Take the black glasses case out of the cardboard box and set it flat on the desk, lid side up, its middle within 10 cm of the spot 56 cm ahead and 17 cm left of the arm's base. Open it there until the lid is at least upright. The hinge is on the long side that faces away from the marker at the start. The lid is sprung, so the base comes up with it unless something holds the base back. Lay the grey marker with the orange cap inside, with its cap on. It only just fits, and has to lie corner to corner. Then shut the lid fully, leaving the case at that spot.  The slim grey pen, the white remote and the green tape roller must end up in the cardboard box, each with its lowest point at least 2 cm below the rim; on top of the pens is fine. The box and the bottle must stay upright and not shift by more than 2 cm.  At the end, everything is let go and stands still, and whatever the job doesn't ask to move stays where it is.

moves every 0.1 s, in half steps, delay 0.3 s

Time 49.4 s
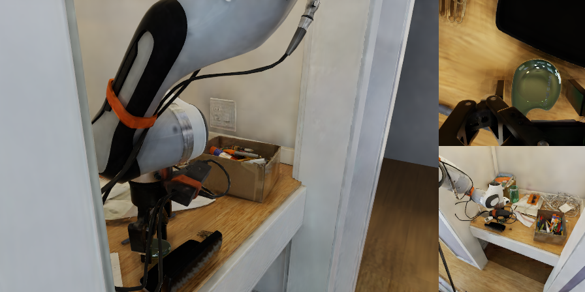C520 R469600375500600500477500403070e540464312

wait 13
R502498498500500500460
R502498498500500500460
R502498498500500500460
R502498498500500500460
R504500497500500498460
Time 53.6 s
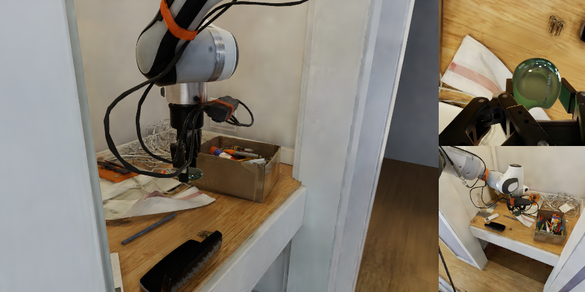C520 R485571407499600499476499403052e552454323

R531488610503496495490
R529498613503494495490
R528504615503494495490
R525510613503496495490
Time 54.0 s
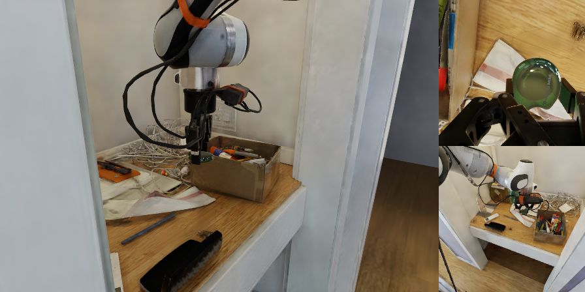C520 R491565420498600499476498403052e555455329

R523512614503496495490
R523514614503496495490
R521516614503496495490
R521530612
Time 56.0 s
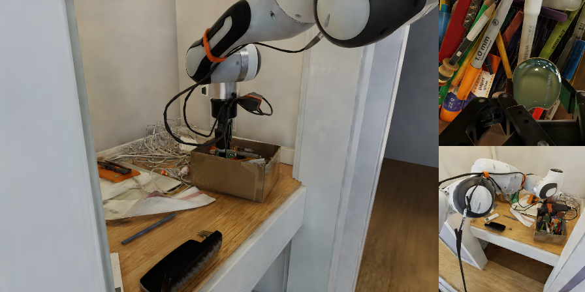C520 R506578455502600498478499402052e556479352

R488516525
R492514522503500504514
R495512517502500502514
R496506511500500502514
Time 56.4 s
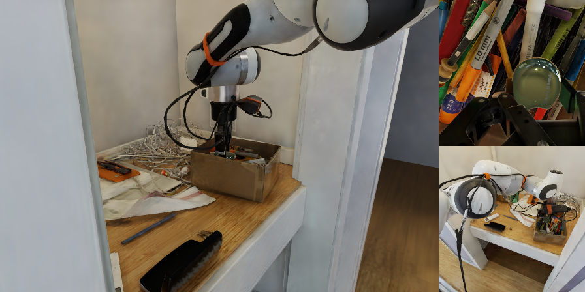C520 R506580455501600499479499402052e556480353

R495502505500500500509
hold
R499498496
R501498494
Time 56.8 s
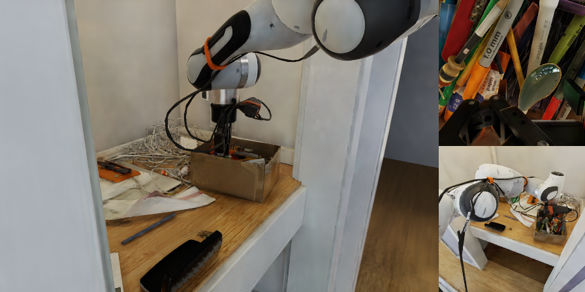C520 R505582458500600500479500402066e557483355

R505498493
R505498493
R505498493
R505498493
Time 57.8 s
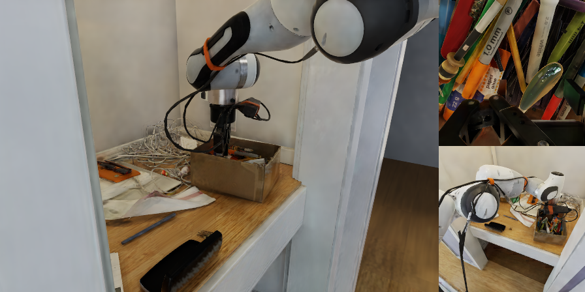C520 R505582458500600500479500402066e557484355

R502496498
R502496498
R502496498
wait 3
R504502499
R504502499
R504502499
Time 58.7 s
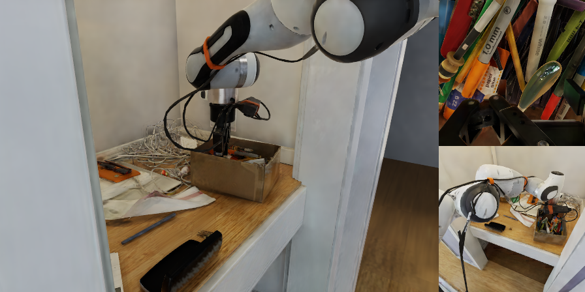C520 R504582458500600500479500402066e557484355

R504500499
hold
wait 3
R502476502
R503452504502502500500
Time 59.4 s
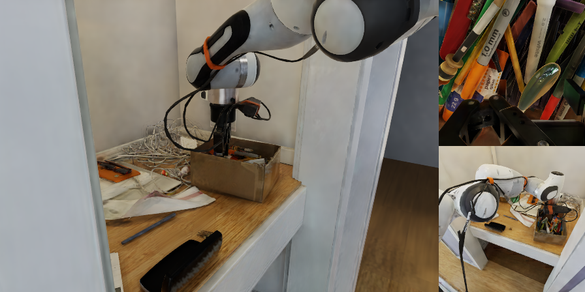C520 R505582458500600499479500402066e557483355

R509438504510512500500
R515430503516524501500
R520444500523532502500
R524458498527536501500
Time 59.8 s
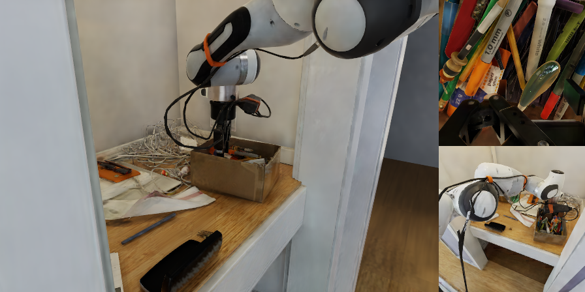C520 R505578458500600501478501402066e557481354

R526474497528538499460
R528484497528540499460
R528488499530540496460
R529490503530540496469
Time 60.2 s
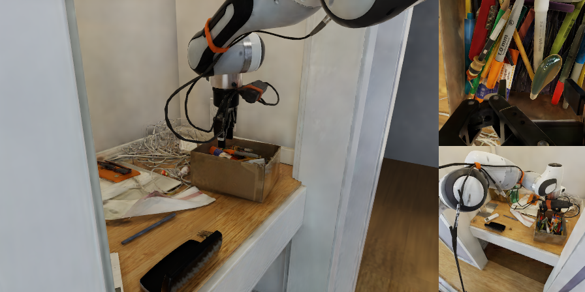C520 R508569460501599512463511408065e556472348

R528500509529538494478
R527510515528536495488
R517520517522524496500
R510526522514514497500
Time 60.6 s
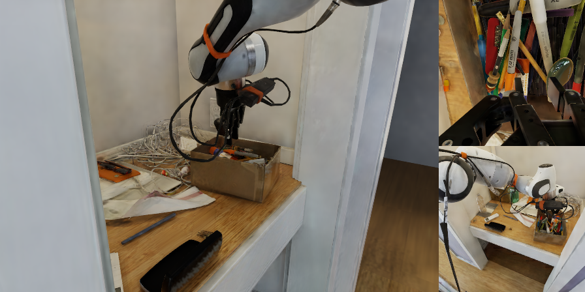C520 R512567460508597525445525420029e553467340

R503528526510504498500
R499528529508502499500
R497526529508500499500
R493526530506498499500
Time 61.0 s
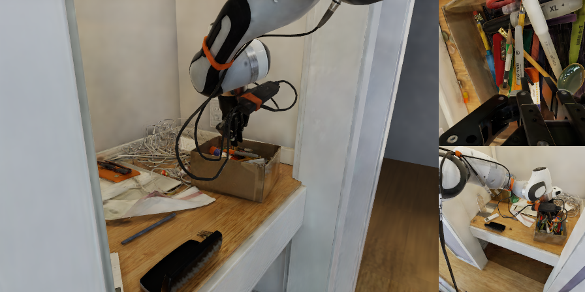C520 R516569460513594530436532430021e550467337

R493526530506498499500
R491522530506498501500
R489518529506498501500
R487514527506498501500
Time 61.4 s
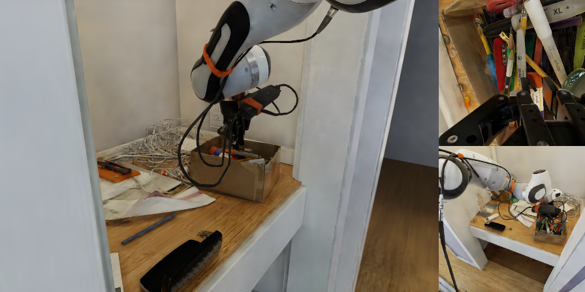C520 R517571460515594531435533431021e549468337

R484512525
R484510525
R484510525
R486510523
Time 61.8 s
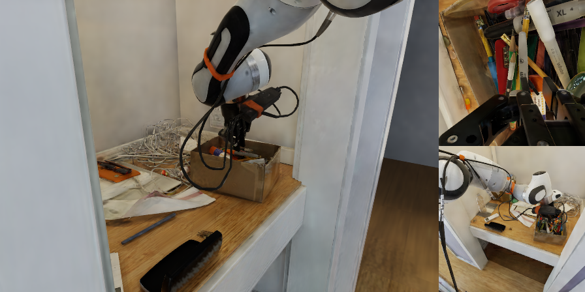C520 R518573461515594531436533431021e549469338

R489508518
R492506512
R495502505
R496498501
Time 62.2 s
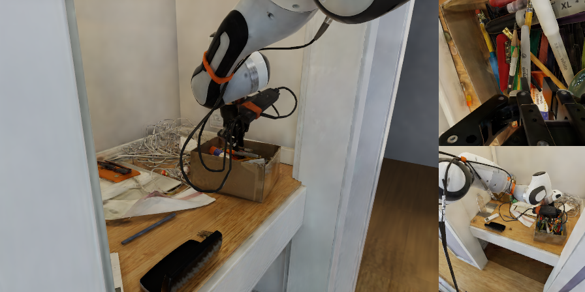C520 R517573463515593533436535432021e549471338

R497496496
R499498496
R501498494
R501500494
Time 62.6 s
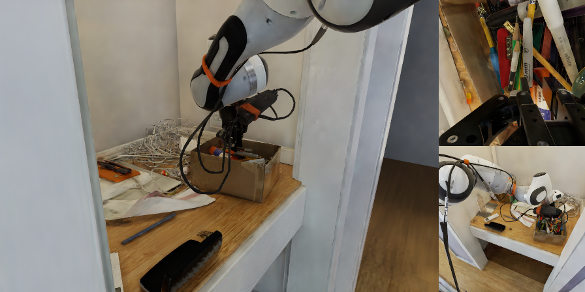C520 R516574465515593534436535432021e548472340

R503500495
R503498495
R503498495
R503498495
R503498495
R503498495
R503498495
R503498495
R501498496
R501498496
R501498496
R501500496
R499500496
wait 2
R501508504
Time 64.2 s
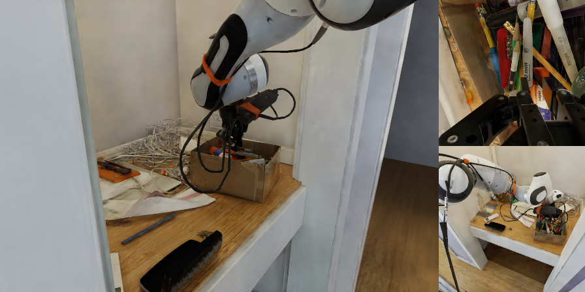C520 R516574464514593534436535432021e549472339

R504516509
R504524511
R507530515
R505526517
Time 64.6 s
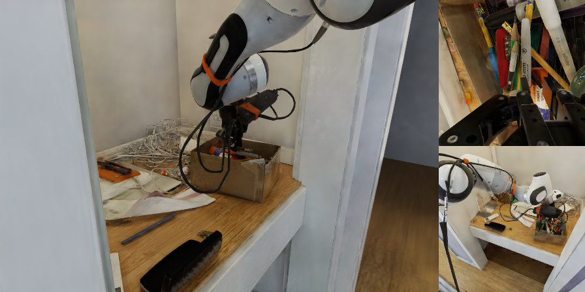C520 R516574464514593534436534432021e549472340

R504528520
R502528522
R498524523
R497524525
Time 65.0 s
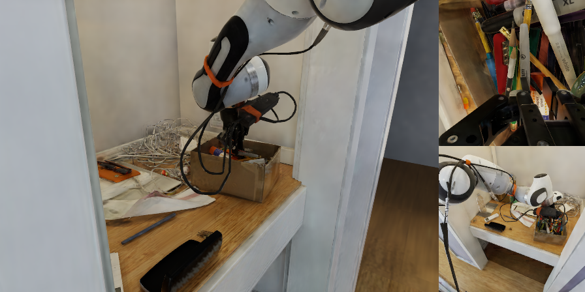C520 R517576464514594532435533432021e549472340

R497522527
R495524529
R497526529
R497526529
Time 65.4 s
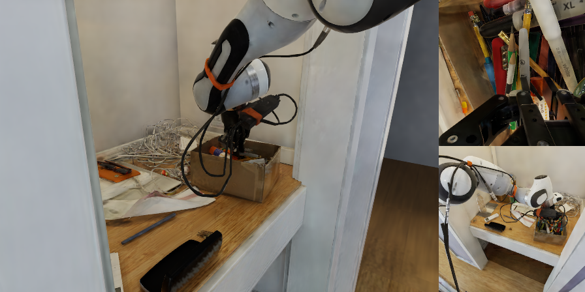C520 R517578464514594531435533432021e549473341

R497526529
R497526529506496499500
R497526529506496499500
R499526525
R501524516
R496512509
R497508505
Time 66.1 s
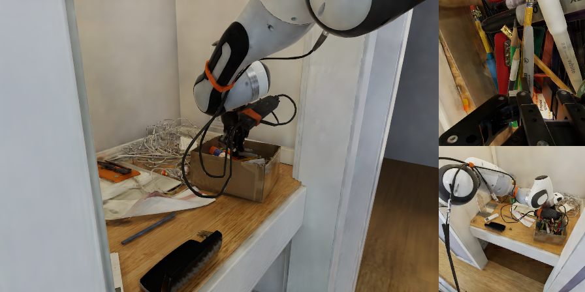C520 R517579466514593533435534432022e549474342

R497508505
R498508502
R498508500
R500508498
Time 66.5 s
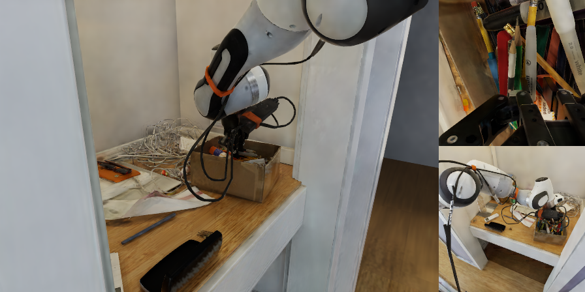C520 R517580467514593534436535431022e549476343

R499506496
R499506494
R499506492
R498506490
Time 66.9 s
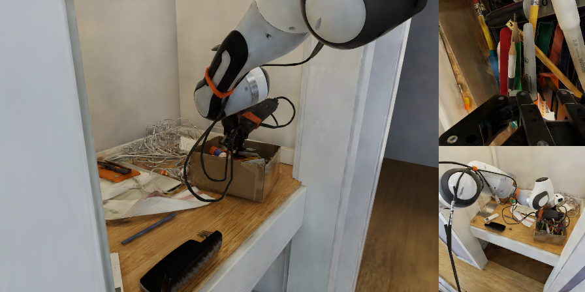C520 R517581468514593534436535431022e549477343

R498504490
R498504490
R498504490
R498504490498502500478
R498504490498502500478
R498506488496502501480
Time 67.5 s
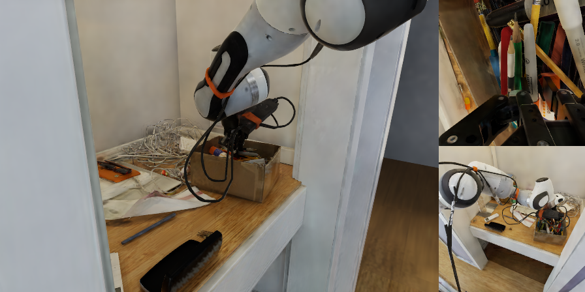C520 R517581468514593535436535431022e549477344

R495510485496500501489
R495510485496500501489
R495510485496500501489
R495510485
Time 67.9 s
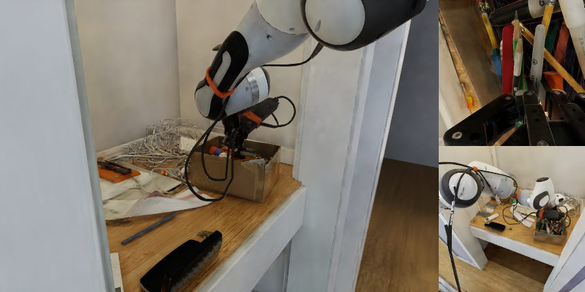C520 R518580469514593535436536432011e549477344

R495510485
R495510485
R495510485
R491484475
R487458466
R479426441494494503490
R472394418494486503490
R472394393493474505490
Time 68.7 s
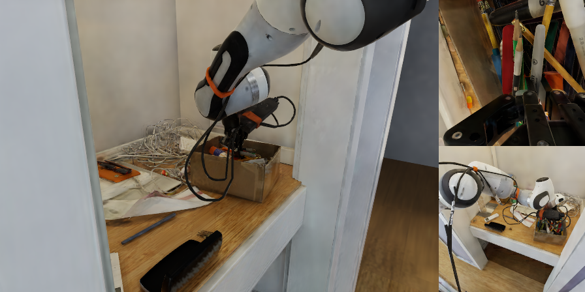C520 R517580469514593535436536432011e549476343

R479404376491464508490
R493432389491470508490
R499458384487464508490
R496472381487458508490
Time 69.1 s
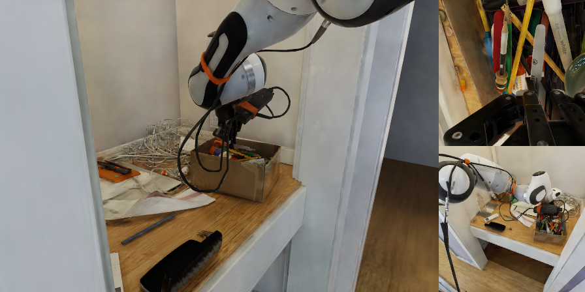C520 R511571464509593536442535426011e550470339

R491476374488450510490
R486474368486446511490
R483470367486446513490
R483468367484446513490
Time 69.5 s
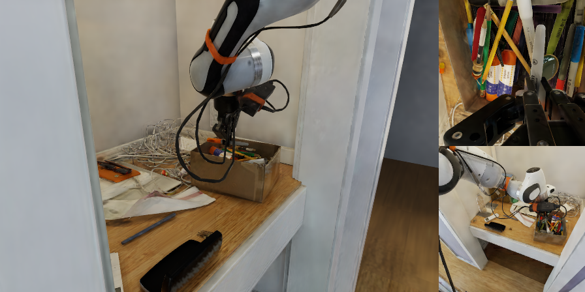C520 R507567453500594534456530416011e554459334

R483470367484446513490
R483474367484444511490
R484480369486444511490
R484484369486446511490
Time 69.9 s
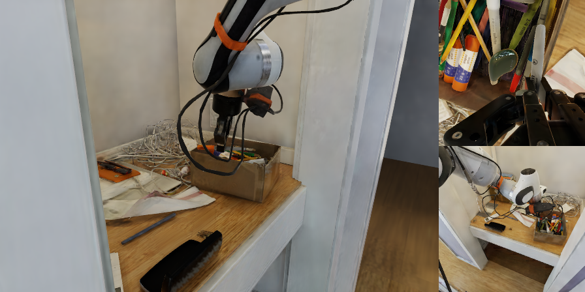C520 R503566439488596527480524405011e562451332

R484490369483446509490
R484492371483446507490
R486496370483446505490
R486498370482444503490
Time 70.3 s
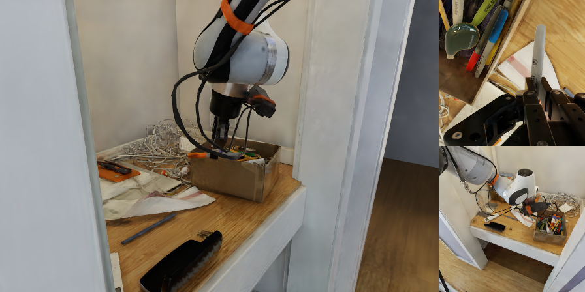C520 R498566424478596516506518402011e568445331

R486502368480444504490
R486504370480444502490
R495498399484462501490
R496500403486462501490
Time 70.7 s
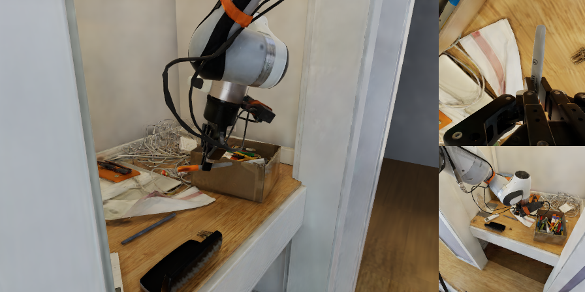C520 R493569410474597503533512406011e570444330

R495506397486458501490
R498504413486466501490
R495510407486464499490
R492516402485458497490
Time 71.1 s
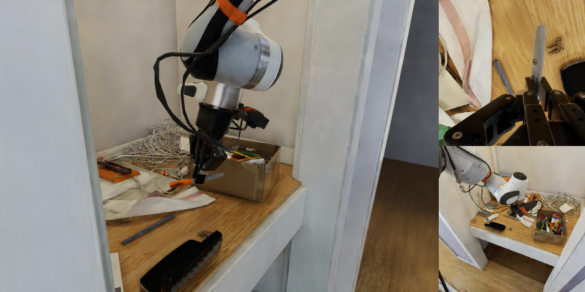C520 R490572399475596492553507415011e571444330

R495514418487466498490
R490518414487462496490
R487522411485458495490
R492514426487466494490
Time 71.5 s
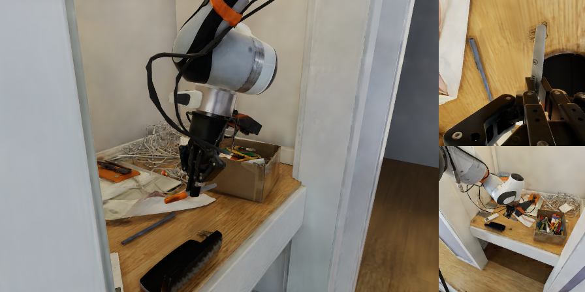C520 R487574388478596483568503426010e570444330

R490518423489462494490
R489522419488456492490
R493514430490462492490
R494522434492468491490
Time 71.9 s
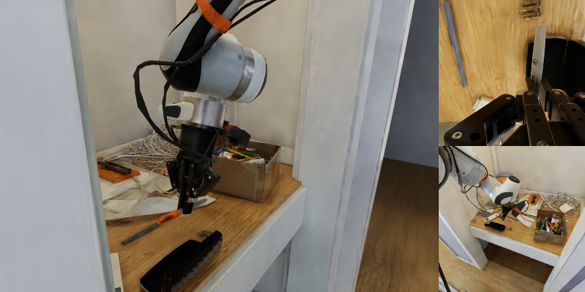C520 R484578378482595474579499439010e567446331

R497526442495472493490
R500530443495474493490
R502528447495478493490
R504516458497484493490
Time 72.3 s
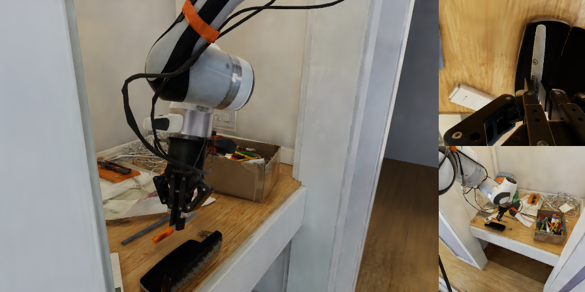C520 R481583369488594468588495452010e564449332

R508512468499488492490
R509508474499490494490
R510508476499492494490
R510510476499494494490
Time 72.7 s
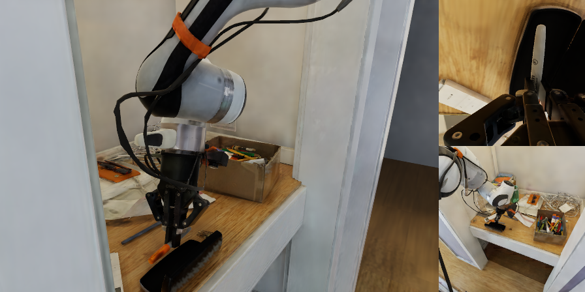C520 R480588364491593466591494459010e561452333

R510512476499494496490
R507512474501494496490
R506512477501494496490
R504506479502496498490
